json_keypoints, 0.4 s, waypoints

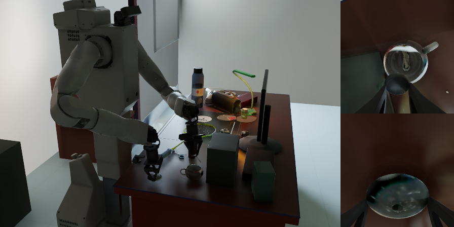R 383 -272 33, 11 1 -99, -11 99 0, 73. L 546 -154 126, 21 -32 -92, -95 16 -27, 27. Camera 963 -1655 905, -32 88 -34, 94 34 0
{"right": {"points": [369.4, -273.8, 152.5, 387.7, -318.7, 33.3, 377.7, -226.0, 33.3]}, "left": {"points": [521.5, -115.8, 237.3, 523.8, -150.7, 120.2, 568.6, -158.2, 132.8]}}

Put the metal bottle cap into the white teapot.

{"right": {"points": [368.7, -274.2, 152.0, 386.9, -317.4, 32.7, 377.1, -227.9, 32.8]}, "left": {"points": [526.4, -133.2, 218.2, 532.8, -170.5, 102.4, 572.9, -175.8, 113.9]}}
